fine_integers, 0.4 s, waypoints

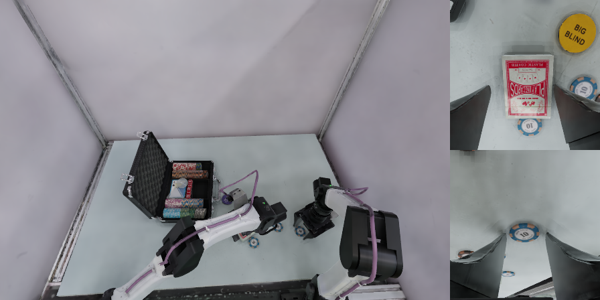R 240 -333 16, 0 0 -100, -91 -42 0, 54. L 263 -96 32, 50 31 -81, 52 -85 -1, 85. Camera -79 -14 869, 66 -3 -75, -5 -100 0
23978,-33322,1578,-26442,16963,10,5385,26303,-9602,3243,-27293,-7585,-8787,8460

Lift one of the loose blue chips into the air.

24029,-33258,886,-26345,17023,193,5392,26496,-10169,2697,-27475,-7669,-8596,8460
